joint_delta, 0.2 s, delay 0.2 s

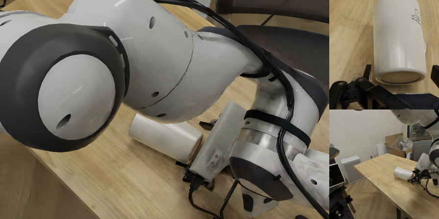R joints 17 63 -33 -96 86 97 7, 589 61 32, -1 81 -59, 94 20 26, 84. Camera 196 -247 894, 40 39 -83, 69 -72 0

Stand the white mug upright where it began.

R674374440315538728504500
